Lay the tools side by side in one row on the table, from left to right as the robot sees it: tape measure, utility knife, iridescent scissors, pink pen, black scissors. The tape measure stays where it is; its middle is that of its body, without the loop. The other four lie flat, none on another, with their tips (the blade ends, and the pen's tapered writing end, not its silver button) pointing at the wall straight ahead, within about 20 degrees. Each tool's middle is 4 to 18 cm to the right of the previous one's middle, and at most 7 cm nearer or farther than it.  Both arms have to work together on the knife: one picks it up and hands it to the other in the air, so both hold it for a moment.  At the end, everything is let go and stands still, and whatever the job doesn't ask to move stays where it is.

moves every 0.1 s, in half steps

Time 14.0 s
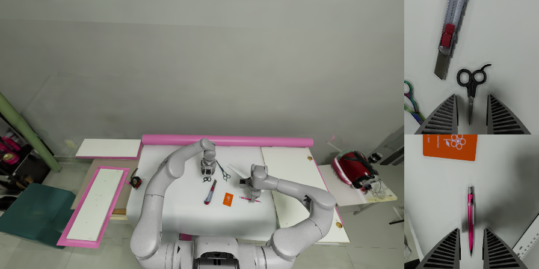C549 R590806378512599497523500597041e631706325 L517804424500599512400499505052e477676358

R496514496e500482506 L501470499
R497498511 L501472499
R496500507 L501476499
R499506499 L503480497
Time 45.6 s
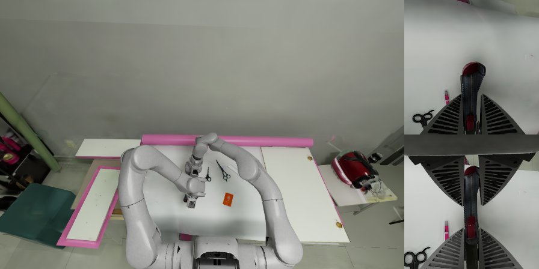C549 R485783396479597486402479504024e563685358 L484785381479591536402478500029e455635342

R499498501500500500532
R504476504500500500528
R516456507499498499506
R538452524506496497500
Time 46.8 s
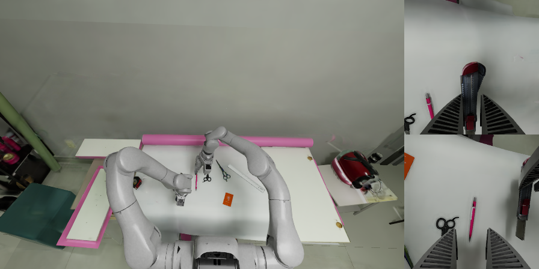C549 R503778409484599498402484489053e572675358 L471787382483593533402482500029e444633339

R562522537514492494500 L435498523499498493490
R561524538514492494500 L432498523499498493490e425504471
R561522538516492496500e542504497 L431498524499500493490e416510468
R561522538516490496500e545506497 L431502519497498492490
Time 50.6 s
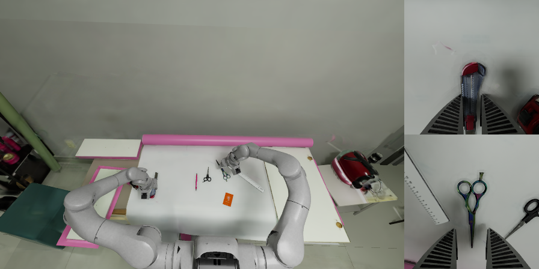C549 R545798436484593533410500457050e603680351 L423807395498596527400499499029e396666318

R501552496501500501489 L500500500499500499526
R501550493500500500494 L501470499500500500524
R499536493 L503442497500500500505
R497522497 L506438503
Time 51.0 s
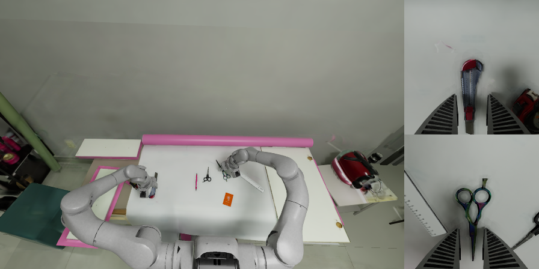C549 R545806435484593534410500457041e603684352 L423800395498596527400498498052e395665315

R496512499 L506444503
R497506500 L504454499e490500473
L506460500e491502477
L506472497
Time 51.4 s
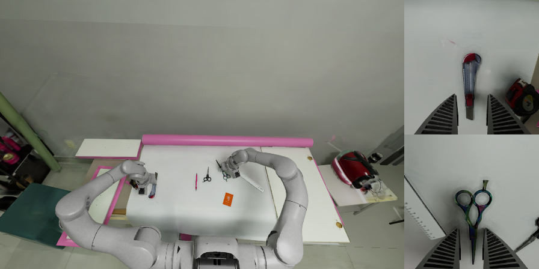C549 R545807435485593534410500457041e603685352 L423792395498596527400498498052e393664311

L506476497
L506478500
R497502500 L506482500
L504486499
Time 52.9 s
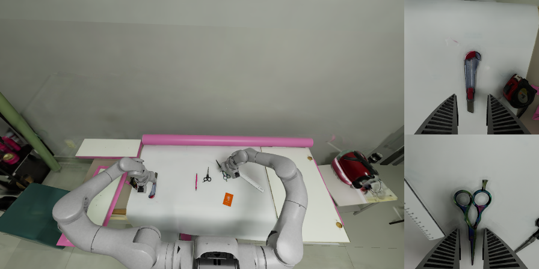C549 R545808435484593534410500457041e603685352 L423786395498596527400499498052e393662309

R500502500500500500460
R500502500500500500460
R501500499500500500478
R501500499500500500489
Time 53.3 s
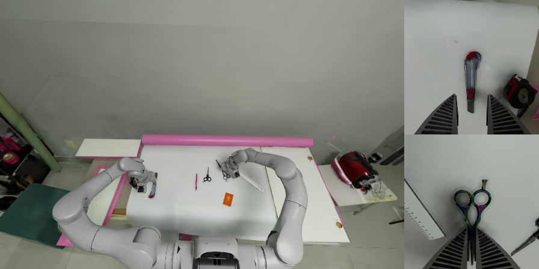C549 R545808435484593534410500457011e603685352 L423786395498596527400499498052e393662309

R501500499500500500489
R501500499500500500489
R501480499
R501460499
R501436501
R500422503
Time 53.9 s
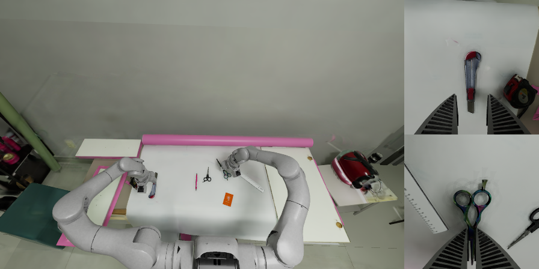C549 R546801434484593533410500457011e604681351 L423786395498596527400499498052e393662309

R497444506
R497472506
R497490500
R497492500
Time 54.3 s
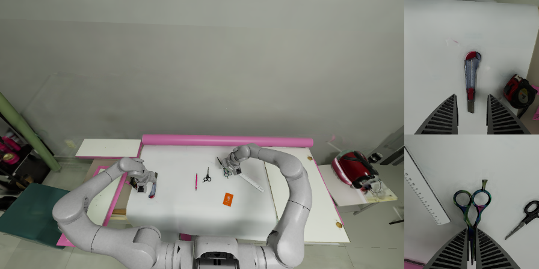C549 R546797435484593534410501457011e604678350 L423786395498596527400499498052e393662309

R496494501
R497494503
R499494501
R499496501
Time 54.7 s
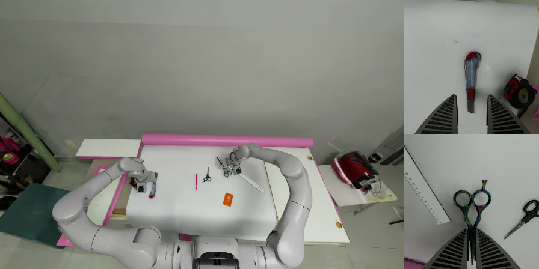C549 R545796435484593534410500457011e604678350 L423786395498596527400499498052e393662309

hold
hold
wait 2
R472500489500506500490
R445500479500510500490
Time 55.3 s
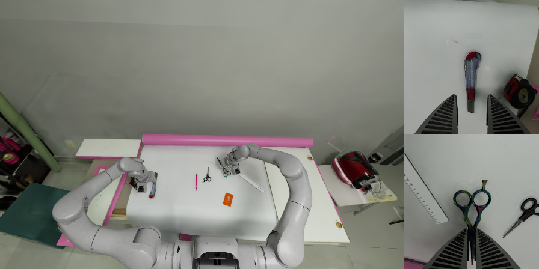C549 R542795434486593534408500460011e603678351 L423786395498596527400499498052e393662309

R428502473500510500490
R428506471500510500490
R429506472500508500490
R431506471499508501490
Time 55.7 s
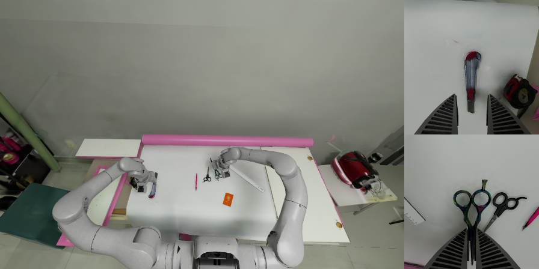C549 R530795430488593535406500466011e598678353 L423786395498596527400499498052e393662309

R429506472499510501490
R428506471500510500490e463526514
R428508471500510500490e460528514
R429512466499512499490
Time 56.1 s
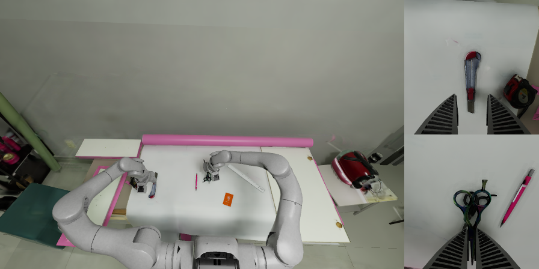C549 R515795424491593536403500475011e590682356 L423786395498596527400499498052e393662309

R429510469499510499490
R426506469500510500490
R429506472500510500490
R428506471500510500490
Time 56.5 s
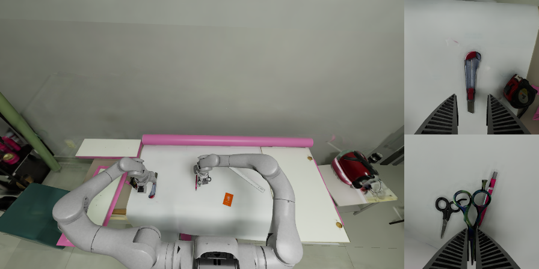C549 R501795418494593536402500483011e580685358 L423786395498596527400499498052e393662309

R428506471500510500490e445534504
R428506471500512500490e442534502
R429512469499512501490
R426510469500510500490
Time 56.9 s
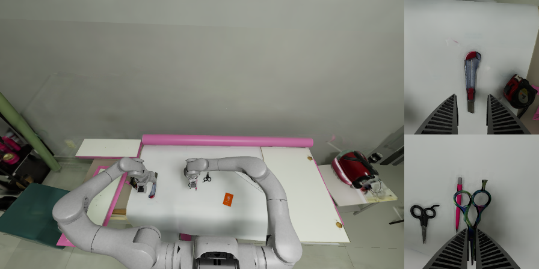C549 R487795413497593537400500491011e568690358 L423786395498596527400499498052e393662309

R426508469500510500490
R426508469500510500490
R428514471500512500490
R429516469499512501490
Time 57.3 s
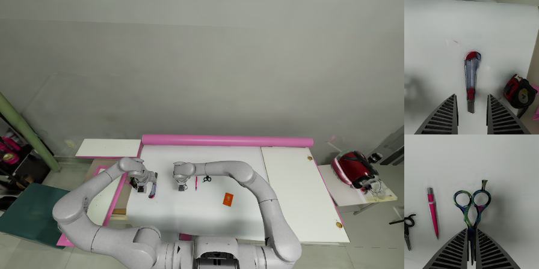C549 R474796409500593537400500499011e554695355 L423786395498596527400499498052e393662309

R435518469499510501490e429522475
R456512479e453510482
R472520489
R480530492500504500490
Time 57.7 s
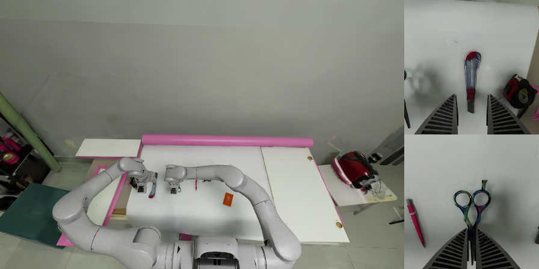C549 R465798405501593537400500503011e545698352 L423786395498596527400499498052e393662309

R482534490
R486530492
R491522494
R497518497
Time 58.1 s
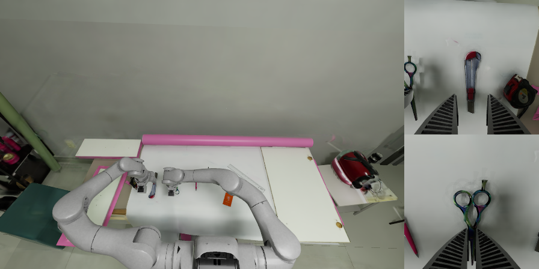C549 R463802404501593536400500504011e541701350 L423786395498596527400499498052e393662309

R500518500
R500518500
R500518500
R500518500
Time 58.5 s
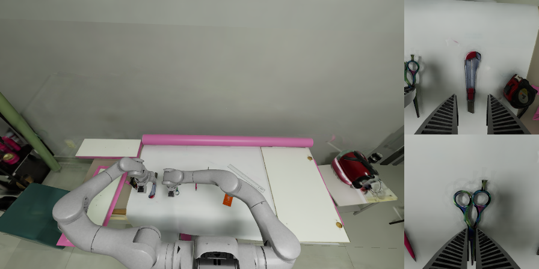C549 R462805404501593536400499505011e541703349 L423786395498596527400499498052e393662309

R501518501
R503514500
R503510500
R501506501e500512497
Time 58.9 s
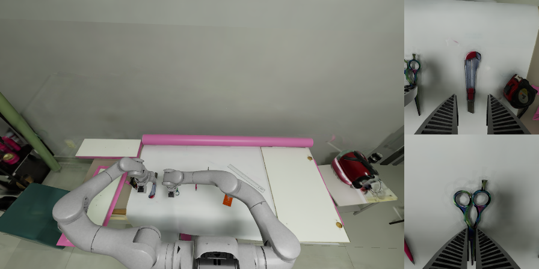C549 R462807404501593537400500504011e540704348 L423786395498596527400499498052e393662309

R501506501
R501506499
R503504500
hold
hold
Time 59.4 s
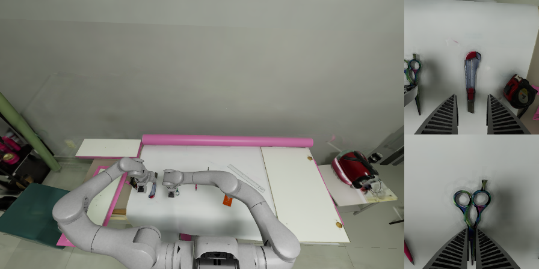C549 R462807404501593537400500504011e541705348 L423786395498596527400499498052e393662309

hold
hold
hold
hold
R500500500501502499540
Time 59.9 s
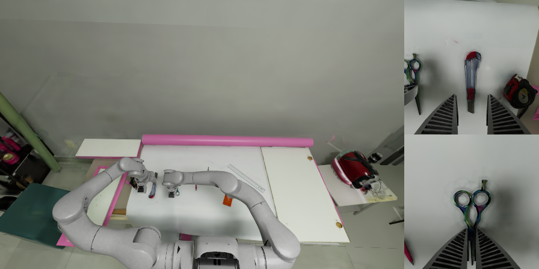C549 R463807404501593537400500504015e541705348 L423786395498596527400499498052e393662309

R500498500501502499540
R499468499500500500535
R503438497500500500510
R508414486
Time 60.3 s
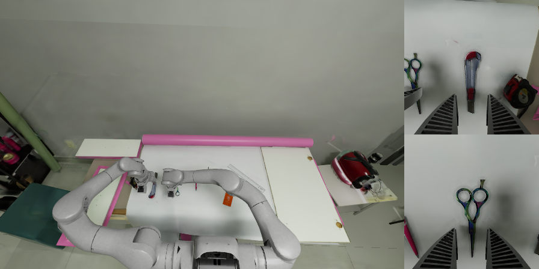C549 R463800402502593536400500504052e542701350 L423786395498596527400499498052e393662309

R517408474
R524410462
R530416453
R520450472e521440510
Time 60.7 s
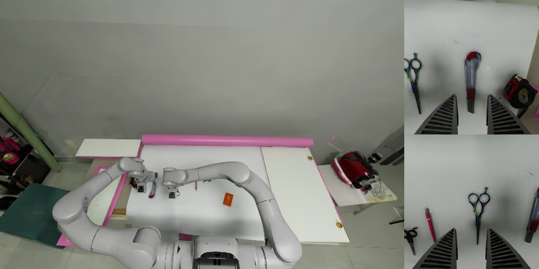C549 R467786394502593536400500504052e549690354 L423786395498596527400499498052e393662309

R507480496e506464503
R501492510
R499496501
hold
hold
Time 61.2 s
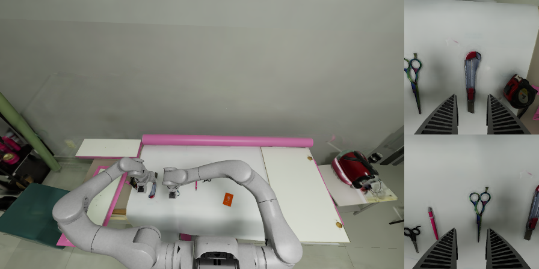C549 R467784393502593537400500504052e549686354 L423786395498596527400499498052e393662309

hold
hold
hold
hold
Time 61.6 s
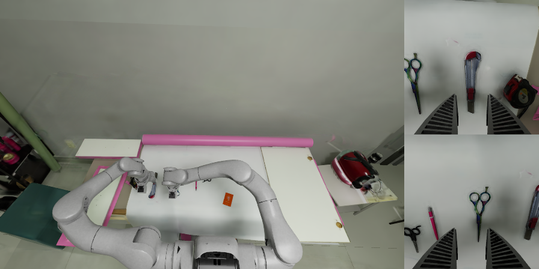C549 R467784393502593537400500504052e549686354 L423786395498596527400499498052e393662309

hold
hold
hold
hold
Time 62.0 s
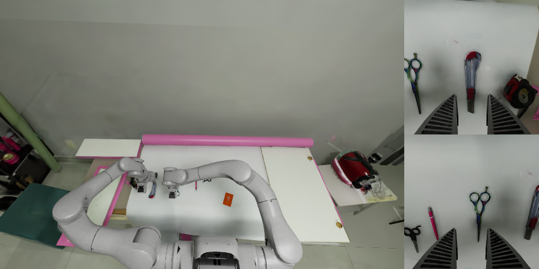C549 R467784393502593537400500504052e549686354 L423786395498596527400499498052e393662309

hold
hold
hold
hold
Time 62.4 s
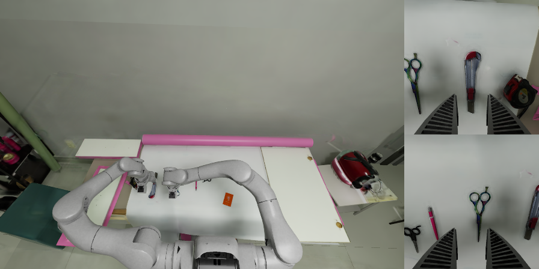C549 R467784393502593537400500505052e549686354 L423786395498596527400499498052e393662309

done
